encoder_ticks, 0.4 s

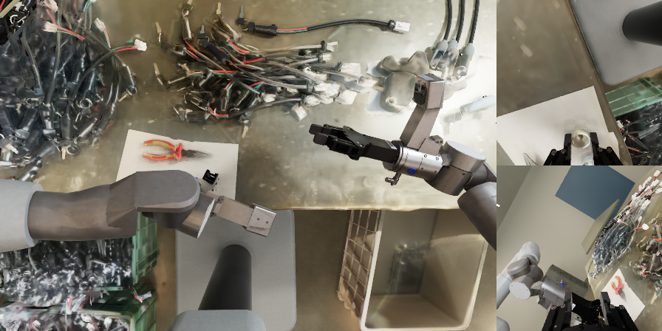R joints 46 71 -84 -83 109 14 69, 390 -187 175, 23 96 12, 50 -1 -87, 36. L joints -86 22 110 -111 -27 62 -47, 289 30 22, 0 -1 -100, -92 38 -1, 23. Camera 316 -66 699, 4 1 -100, -2 -100 -1
2576,2852,1091,1099,3286,2209,2831,36,1071,2298,3301,784,1746,2750,1511,23

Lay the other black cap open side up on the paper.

2576,2852,1091,1099,3285,2209,2831,36,1071,2301,3304,782,1749,2749,1511,15
